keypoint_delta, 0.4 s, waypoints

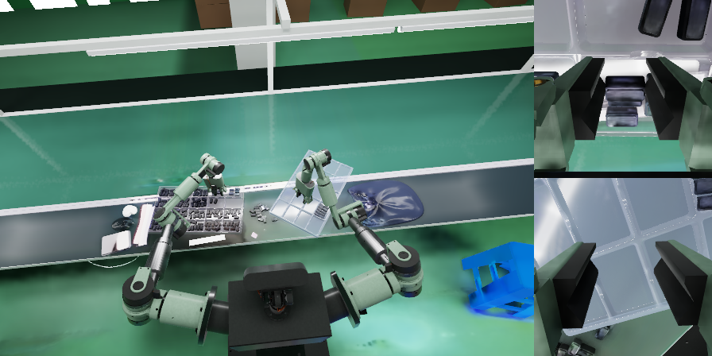R 149 1238 718, 0 100 9, 64 7 -76, 37. L -303 1317 802, 0 100 6, -100 0 1, 25. Camera 1361, -2 83 56, 100 3 0

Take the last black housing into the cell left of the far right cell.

R497502498498500502504500495 L502507501503500500494501500
